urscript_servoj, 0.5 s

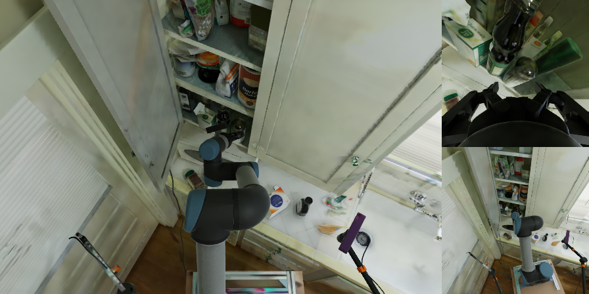R joints -179 -49 101 -183 -111 -18, 746 59 484, 62 -35 -70, 3 -88 47, 85. Camera 50 111 1729, 45 0 -89, 0 -100 0
servoj([-3.1210, -0.8511, 1.7603, -3.1960, -1.9459, -0.3189])
rq_move(0)

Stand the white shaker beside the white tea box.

servoj([-3.1832, -0.7844, 1.6161, -3.0953, -1.8662, -0.3637])
